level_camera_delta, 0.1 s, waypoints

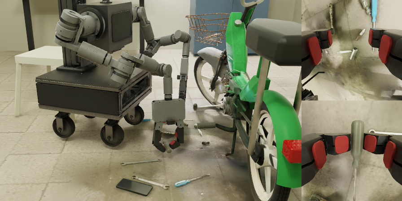R 106 899 1653, 3 99 -17, -97 -1 -23, 3. L 210 787 2121, -9 89 -45, 18 46 87, 106. Camera 945, 0 34 94, 100 0 0

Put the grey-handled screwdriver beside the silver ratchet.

R505492499500500499497 L500501501500500500499
